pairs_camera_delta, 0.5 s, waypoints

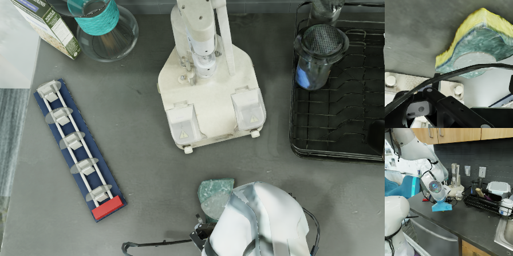R 51 144 833, -27 -29 92, -84 53 -8, 87. Camera 888, -10 -31 -95

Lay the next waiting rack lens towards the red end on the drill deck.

position x=-41 y=-25 z=-44 rotation rx=-5.7 ry=-8.1 rz=+19.4 grip=+1
